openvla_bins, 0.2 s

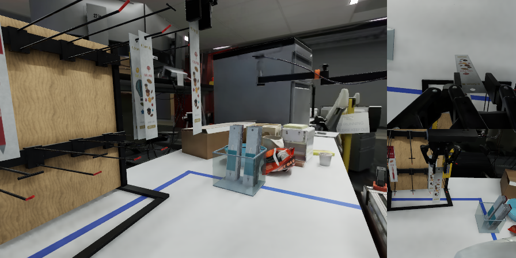R 9 -170 294, 5 99 13, -45 14 -88, 33. Camera 267, -2 -99 -13

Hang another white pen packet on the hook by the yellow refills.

129 127 128 128 128 128 0
